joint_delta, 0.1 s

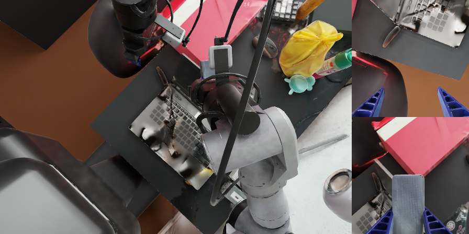R joints -64 -39 25 -116 -63 96 -71, 425 -24 305, 39 45 -80, 76 -65 0, 36. L joints 67 154 75 -93 127 71 115, 364 161 246, -15 -19 -97, -90 -38 22, 70. Camera 255 -49 873, 6 3 -100, 68 -73 2

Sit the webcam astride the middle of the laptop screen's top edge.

R476497502533487517523464 L500500500500500500500501
